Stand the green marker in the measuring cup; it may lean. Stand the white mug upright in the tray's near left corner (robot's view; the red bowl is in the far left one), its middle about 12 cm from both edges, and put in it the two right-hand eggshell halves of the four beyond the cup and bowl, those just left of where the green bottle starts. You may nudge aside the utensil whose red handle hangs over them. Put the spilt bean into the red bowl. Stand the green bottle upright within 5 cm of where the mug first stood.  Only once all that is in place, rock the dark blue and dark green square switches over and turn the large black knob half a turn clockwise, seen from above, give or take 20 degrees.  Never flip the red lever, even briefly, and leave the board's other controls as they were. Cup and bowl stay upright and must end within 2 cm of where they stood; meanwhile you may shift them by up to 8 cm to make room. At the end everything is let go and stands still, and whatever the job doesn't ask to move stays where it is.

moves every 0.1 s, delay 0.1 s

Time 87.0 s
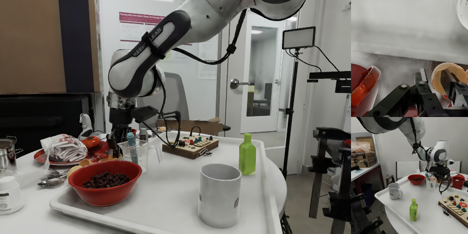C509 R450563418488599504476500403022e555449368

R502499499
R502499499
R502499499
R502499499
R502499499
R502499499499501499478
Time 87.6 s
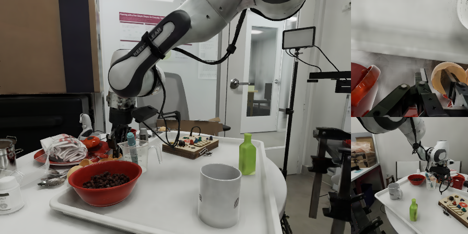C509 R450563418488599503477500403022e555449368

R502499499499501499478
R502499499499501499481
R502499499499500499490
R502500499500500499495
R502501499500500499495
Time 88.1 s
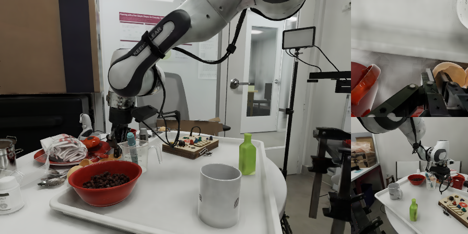C509 R449563418487599503476500403005e555449368

R502501499500500499495
R502501499
R502501499
R502501499
hold
R502495505
R502488510
R502471509
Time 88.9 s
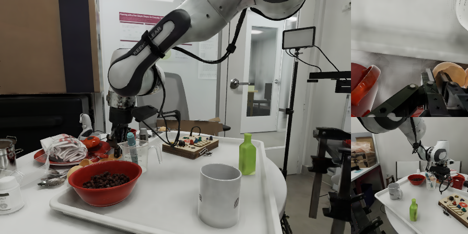C509 R450563418488599503476500403005e555448369

R501454508
R506438500
R513429491501499499496
R528424477501499497496
R540421465501500496496
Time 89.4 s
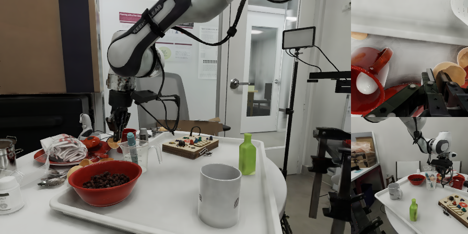C509 R450547420487599504476500403005e557436368

R554428452502500495496
R564436444502501495496
R573451438503502496496
R578463436504503497496
R580475435505503498496
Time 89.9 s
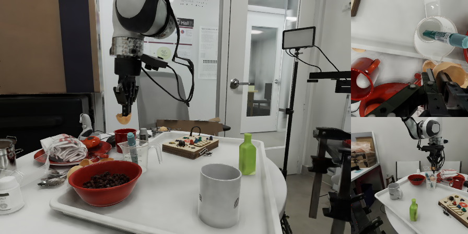C509 R464525403494600503479502402005e565405360

R580482435505503499496
R578488435505503499496
R576490435505503500496
R573494436504503501496
R570497437504503501496
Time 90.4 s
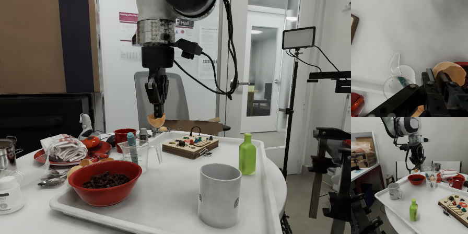C509 R491522377502600507478507403005e579385347

R566504441503502502496
R561509444503502502496
R551515453503503503496
R541518460502503503496
R527514472502503504496
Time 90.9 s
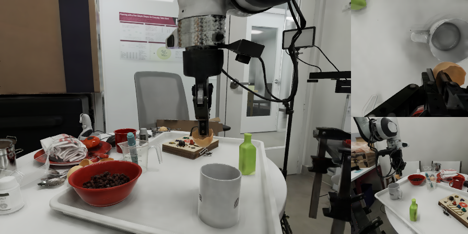C509 R516528355506599511479512403005e588377339

R516510481501503504496
R504502491501502505496
R496498496500502505496
R492495500500502505496
R490495500500502505496
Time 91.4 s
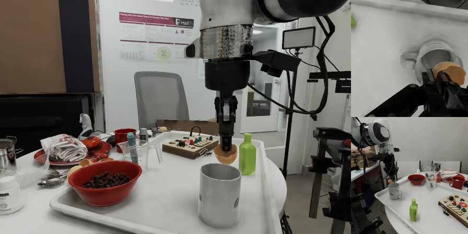C509 R524533348507599512479513403005e589376337

R490494500500502505496
R490495500500502505496
R493495500500502504496
R496496499
R499497499
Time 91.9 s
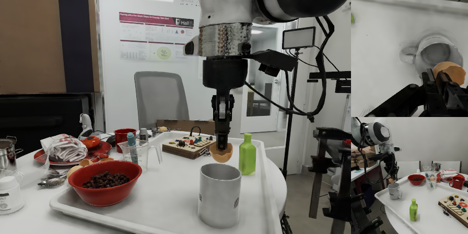C509 R522532348504599512477512403005e589376337

hold
hold
hold
hold
hold
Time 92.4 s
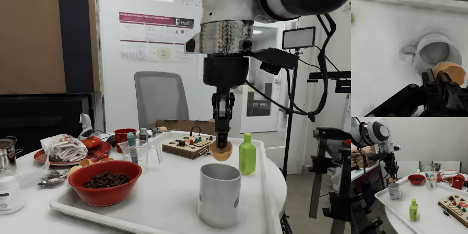C509 R522531348503599512476512404005e589376337

hold
R500510501
R500518502
R500528502
R500536501
R499538500
R497538500
R494535500
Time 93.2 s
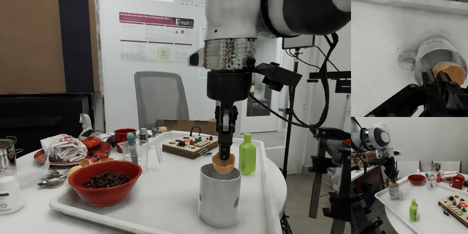C509 R524539348502599511476511404005e584379337

R492532501
R491529501
R491527501
R491521501
R491515502
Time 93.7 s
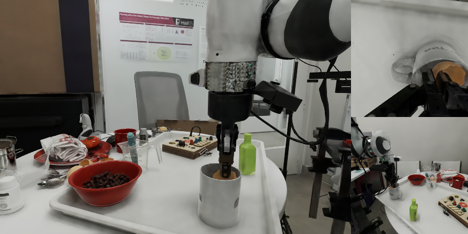C509 R524547348503599511476511403005e577384336

R492511502
R492508502
R493507502
R493507502
R494507502
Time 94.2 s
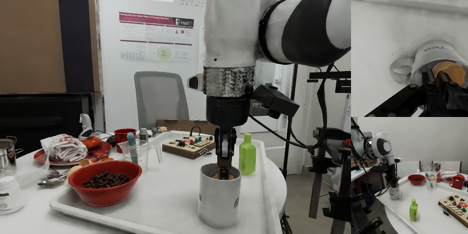C509 R523549348502599511476511404005e575386336

R496506501
R498504501
hold
hold
R501498500
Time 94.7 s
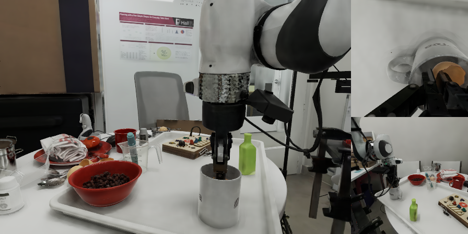C509 R522551348503599512476512404005e573388336

R501498500
R501498500
R501498500
R501498500
R501498500
R501498500
R501498500
R501498500500500500514
R501498499500500500511
R501498499500500500510
R502498499
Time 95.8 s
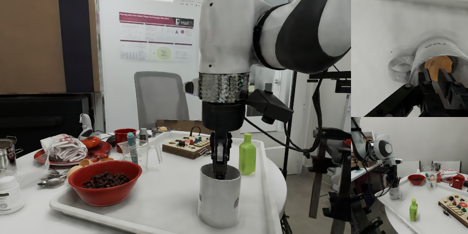C509 R521551348503599512476512404015e573388336

R502499500
R503499500
R503500500
R503500500
hold
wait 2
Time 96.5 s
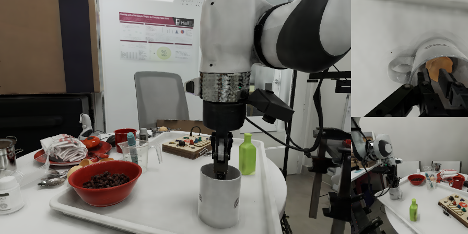C509 R522550348503599512476512404015e574387336

R500484500
R500468500
R499454501
R499446501
R490450510
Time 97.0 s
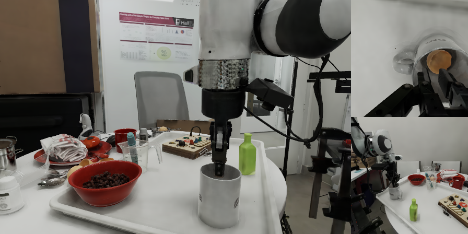C509 R521543349503599513476513404015e578383336

R482458519498499501500
R466468536497499501500
R451476548496499501500
R437485556496498501500
R429492558495498502500
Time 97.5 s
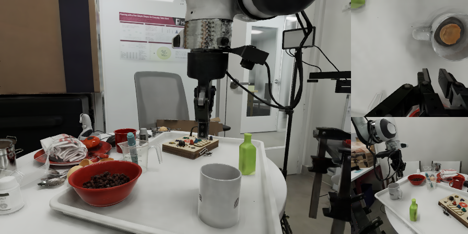C509 R512527360500599513474513404015e588377340

R425502558495497502500
R423510557494497502500
R422517557494497502500
R420520557494498502500
R419525558493498503500
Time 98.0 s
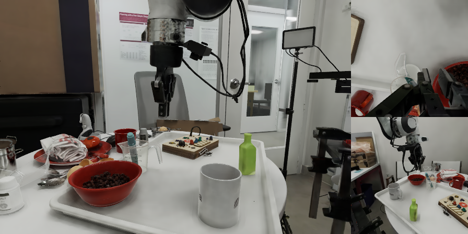C509 R489521383495599512474510404015e580385349

R418528558493498503500
R419537557493497503500
R420546556493497503500
R426557548493498504500
R433565541492498505500
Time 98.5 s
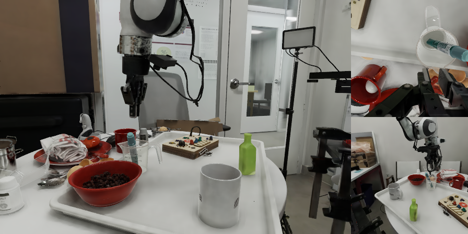C509 R466526406493599510474508404015e567403360

R444565530493498504500
R453560522493498504500
R464550510494498504500
R473540500494498504500
R481528497494498503500
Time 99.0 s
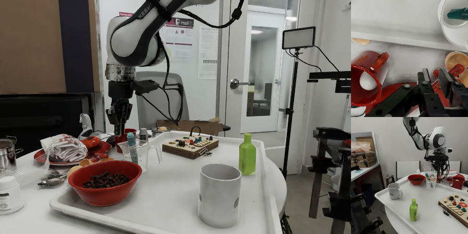C509 R452543416491599508475505403015e557428367

R486519497494498502500
R490513498495498502500
R491511498495498502500
R493512497495498502500
R494513497495498502500
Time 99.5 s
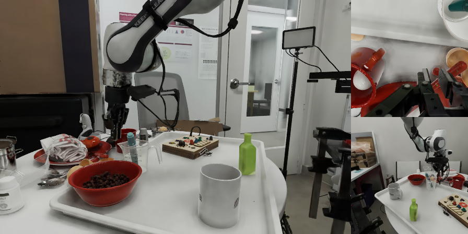C509 R449546416490599507475504403015e556434368

R494512498496498502500
R495507501497499502500
R495501503
R496497502
R498496501
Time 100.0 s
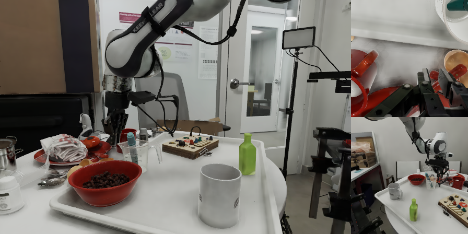C509 R448550415489599503476500403015e556438369

R499497499
R501499498
R502500499
R502500499
R502500499
R502500499
R502500499
R502500499
R502500499
R502500499
R502500499
hold
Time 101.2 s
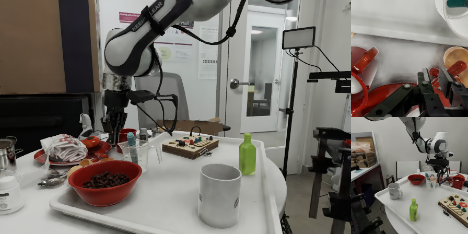C509 R448550415488599502476499403015e556438369

hold
R501498501
R501498501
R501498501
R501508501501500500506
R502518501501500500506
R501526499
R498532497
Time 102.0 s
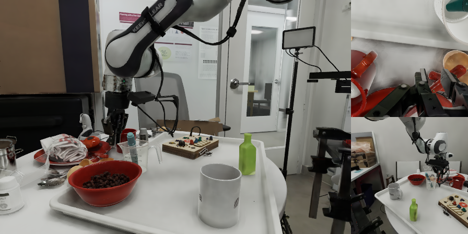C509 R449551414490599502476499403022e556439369

R494526492
R490518488
R487510485502501502500
R487505485502501502500
R489504489502502502500
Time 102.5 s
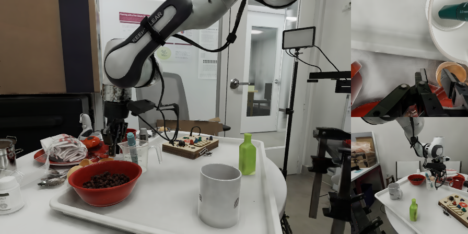C509 R449558409490600501478499403022e555442367

R492508496502502502500
R495511501502502502500
R496512503501502502500
R496514504501502502500
R495516504501502502500
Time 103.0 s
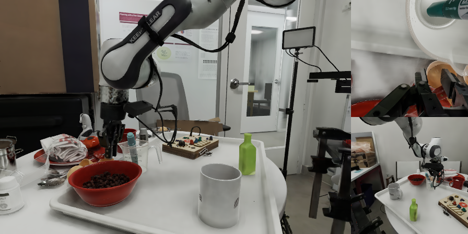C509 R448559406490600502478499403022e554442366

R494516505501502502500
R493515506501502503500
R492511506502502503500
R491509506501502503500
R491507506501502503500
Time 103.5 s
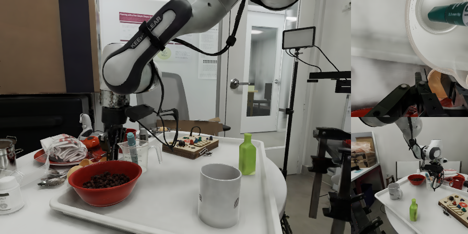C509 R449561406491600502478500403022e554443366

R491506506501502503500
R491506506501502503500
R492506505
R493504505
R494501503
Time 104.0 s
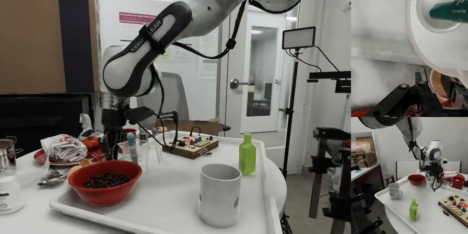C509 R448563407489599502476500403022e554445366

R496499502
R498497501
R500498500
R501498499
R502499498
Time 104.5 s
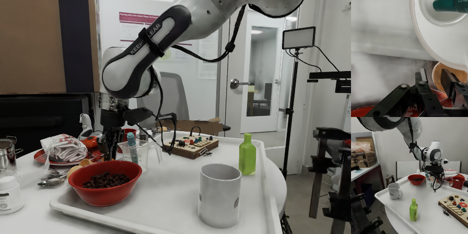C509 R446563408487599503476500403022e554447366

R502500498
R502500499
R502500499
R503500499
R503500499
R503500499
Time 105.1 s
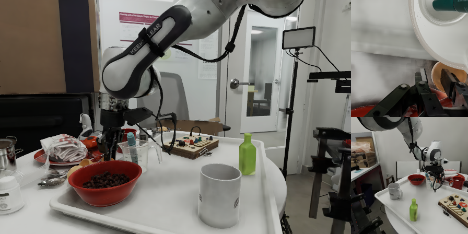C509 R446563408487599503476500403022e554447366

R502500499500500499478
R502500499500500499478
R502500499500500499481
R502500499500500499490
R502500499500500499495
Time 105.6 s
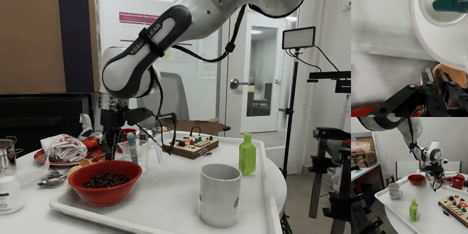C509 R446563408488599503476500403005e554447366

R502500499500500499495
R502500499500499499495
R502500499
hold
hold
hold
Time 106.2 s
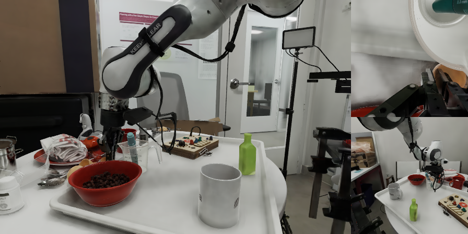C509 R446563407488599503476500403005e554447366

R502498507
R503495514
R504490520
R503486524
R501469519
R498454512
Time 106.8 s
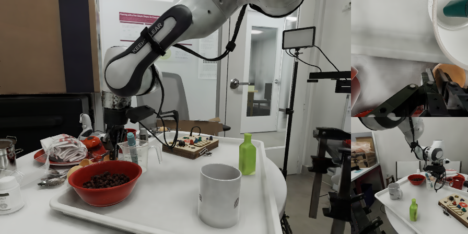C509 R448562411489599503475500403005e555445367

R501437500
R507427488500498500495
R518423471500498498495
R528422458501499497495
R542430446501500496495
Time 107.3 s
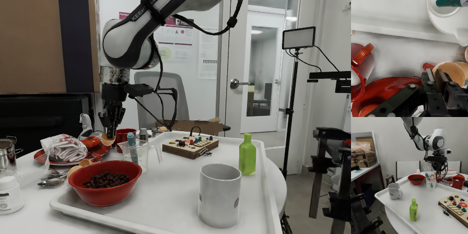C509 R447542410488599504476501403005e557430366

R553437439502500496495
R565451437503501496495
R572462437503501497495
R577474439504502498495
R579482441504502499495
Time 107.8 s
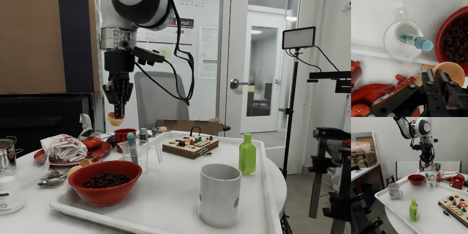C509 R463523387496600505478504403005e566401356

R579488444504502499495
R578490445503502500495
R576493447503502501495
R575495449503501501495
R574501454503501502495
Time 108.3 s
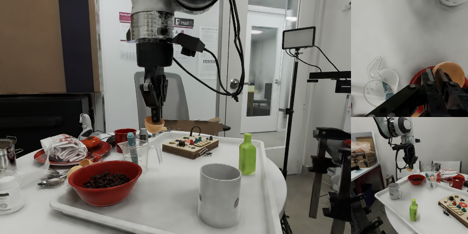C509 R491523364503600508478509403005e580384345

R571506459503501502495
R562511469502502503495
R552513478501502503495
R535509486501502504495
R522506492501502504495
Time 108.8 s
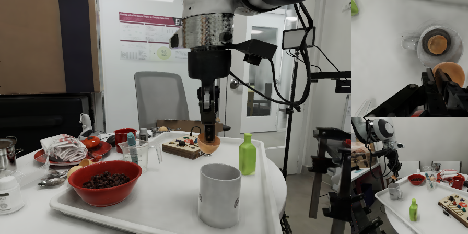C509 R518529350507599512478513403005e589376339

R507499496500502505495
R498495498500501505495
R492493500500501505495
R490492501500501505495
R489493500500501505495
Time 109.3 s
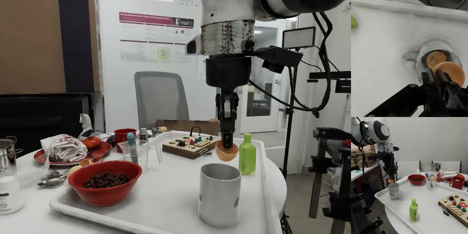C509 R524531348507599512478514403005e591376339

R489493500500501505495
R492494500500501504495
R495496500
R498498500
hold
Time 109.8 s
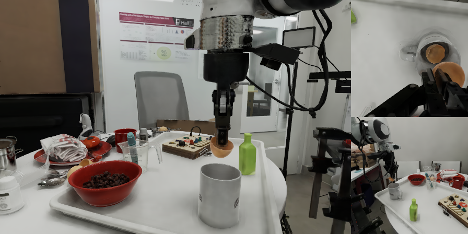C509 R522529348503599512477513404005e591375338

hold
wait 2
R500510501
R500518502
R500528502
R499535501
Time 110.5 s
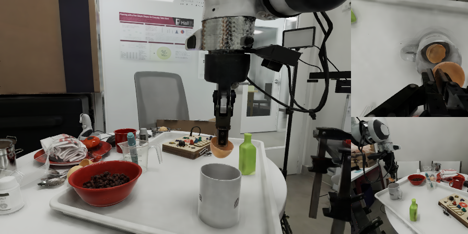C509 R522531348502599513476513404005e591376338

R498538500
R496538500
R494535500
R491531500
R490528500
